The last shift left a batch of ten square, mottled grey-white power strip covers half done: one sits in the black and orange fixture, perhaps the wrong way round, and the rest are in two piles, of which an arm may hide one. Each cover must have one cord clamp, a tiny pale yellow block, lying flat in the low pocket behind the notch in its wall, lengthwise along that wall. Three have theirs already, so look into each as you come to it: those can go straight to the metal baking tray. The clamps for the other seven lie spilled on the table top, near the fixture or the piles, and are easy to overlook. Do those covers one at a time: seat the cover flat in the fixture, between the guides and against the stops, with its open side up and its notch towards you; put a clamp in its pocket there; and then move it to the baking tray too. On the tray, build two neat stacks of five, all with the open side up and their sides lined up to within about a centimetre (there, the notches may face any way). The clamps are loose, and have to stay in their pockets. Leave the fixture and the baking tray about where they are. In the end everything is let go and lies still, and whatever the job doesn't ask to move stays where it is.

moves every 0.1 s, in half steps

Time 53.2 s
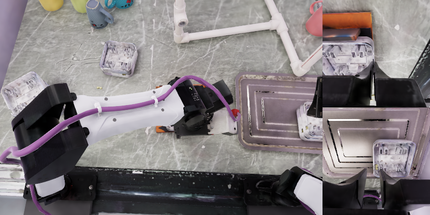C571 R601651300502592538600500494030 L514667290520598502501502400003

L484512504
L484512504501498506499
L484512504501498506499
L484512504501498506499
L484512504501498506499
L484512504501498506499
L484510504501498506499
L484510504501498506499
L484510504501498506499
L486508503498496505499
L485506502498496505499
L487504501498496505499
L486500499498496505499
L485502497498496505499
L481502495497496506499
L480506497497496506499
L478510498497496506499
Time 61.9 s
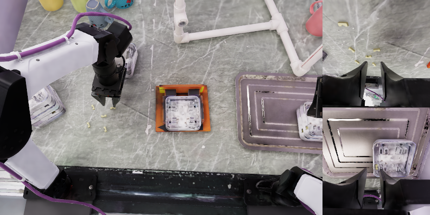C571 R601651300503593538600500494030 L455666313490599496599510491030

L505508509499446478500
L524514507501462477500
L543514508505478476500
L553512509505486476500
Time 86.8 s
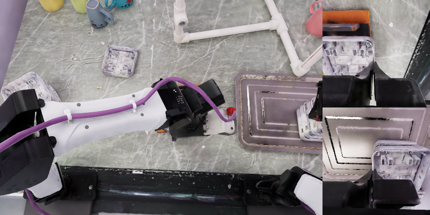C571 R601655300501592539600501496002 L514662288530595503503502400003

R505518504499506498499 L519508505498500497499
R501522497497506499499 L518508504
R499520494496506500499 L518508504
R498520492494506501499 L518506504
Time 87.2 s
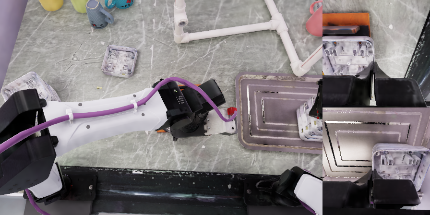C571 R602655301502591541600500496002 L514662288531595503503502400003

R496520489494504501499 L519504505
R496520489494504501499 L517502506
R497518490494504501499 L515502506
R498512492 L514504504
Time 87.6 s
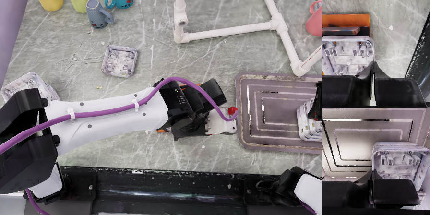C571 R601657300502592538600501494002 L515662288531595503503502400003

R499506498 L514504504
L511504503
L506502503
L505500502
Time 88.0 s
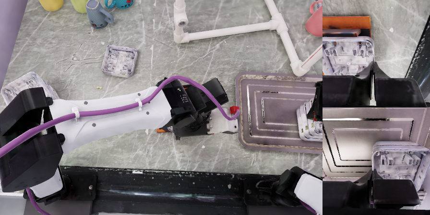C571 R601658300502593538600500493002 L516662289531595502503501400003

L505500502
L505500502
L505500502
L505500502
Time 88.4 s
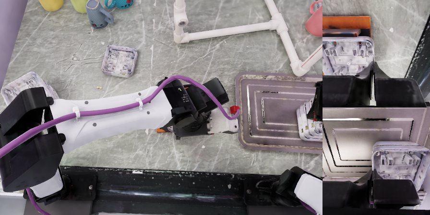C571 R601658300502593538600500493002 L516662289531595502504501400003

L505500502
L504500503
L504500503
L505500502
L505500502
R500500500500500500529 L504502503
R500500500500500500529 L504504503
R500496500500500500524 L502508503503500496499
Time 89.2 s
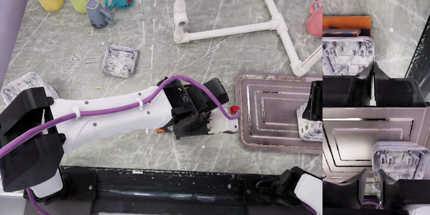C571 R601658300502593538600500493030 L516662289531595502504501400003

R500492500 L499512507
R499480498 L497518506503498494499
R499468498 L495526507503498494499
R499450498 L493530508502498492499
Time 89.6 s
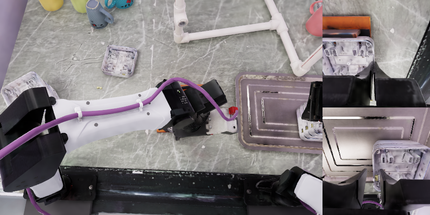C571 R601657299502593537600501493030 L516665289532595503504501400003

R502430503 L491524509503500494499
R504422507 L491522512502500495499
R501426502 L487518514
R497442495 L486514517
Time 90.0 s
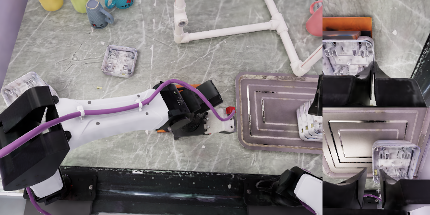C571 R602649301502593538600500493030 L516667290535594503504501400003

R496454493 L486514517
R497464495 L485512515
R499470498 L484512513
R500474500 L485510511
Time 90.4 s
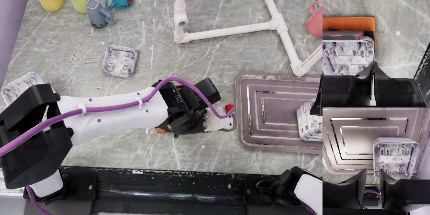C571 R601648300501593536600501493030 L516668291536593503504501400003

R501474502 L484508509
R502474503 L485506506
R502474503 L485506506
R503476505 L485506506
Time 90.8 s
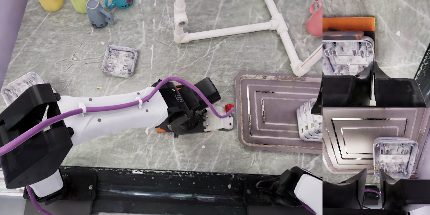C571 R601646300502593537600501493030 L516668291536593502504501400003

R501484502 L485508506
R500494500 L485506506
L485504506
L485502506
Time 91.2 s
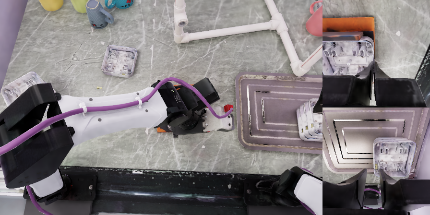C571 R601644300502593538600500493030 L516669291537593502503501400003

L487500505
L489500504
L489500504
L489500504
L489500504
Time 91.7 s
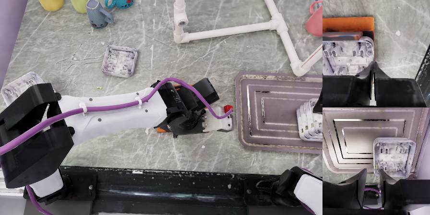C571 R601644300502593538600500493030 L516669291537593501502501400003

L489498504
L489498504
L489498504
L490498503
L490500503
L490500503
L490500503
L492500502
L492502502
L494502501
L494502501
L494502501
L494502501
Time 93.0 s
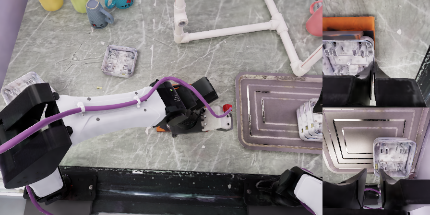C571 R601644300502593538600500493030 L515668292536593502503501400003

L496502500
hold
L503500494
L509500488
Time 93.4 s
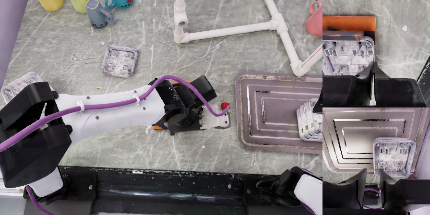C571 R601644300502593538600500493030 L513669293534594504504503400003

L509500488
L509500488
L509500488498502497529
L509498488498502497529
L511498487497502495524
L516496487496504493500
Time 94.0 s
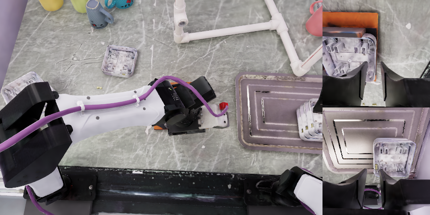C571 R601644300502593538600500493030 L512669294532595506506505400031

L516496489496504493500
L516494491496504493500
L516494491496504493500
L513490495496502493500
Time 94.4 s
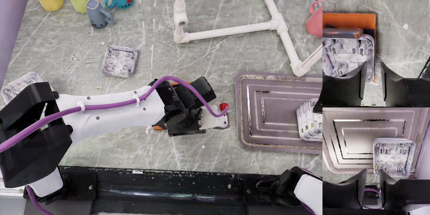C571 R601644300502593538600500493030 L512669293533594504505503400031

L512486500499502494500
L509470504
L507456508
L505434509
